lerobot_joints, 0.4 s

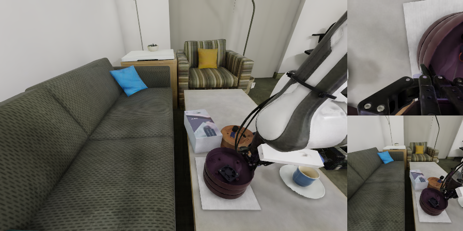R joints 17 66 1 -105 21 175 14, 527 151 102, 1 7 -100, 34 94 7, 4. Camera 264 472 547, 82 -13 -55, -17 -98 -3
{"j1.pos": 16.6, "j2.pos": 66.3, "j3.pos": 0.8, "j4.pos": -105.0, "j5.pos": 21.1, "j6.pos": 174.7, "j7.pos": 14.4, "grip.pos": 4}

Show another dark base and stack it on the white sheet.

{"j1.pos": 16.6, "j2.pos": 67.3, "j3.pos": 0.8, "j4.pos": -103.9, "j5.pos": 21.1, "j6.pos": 174.8, "j7.pos": 14.3, "grip.pos": 0}
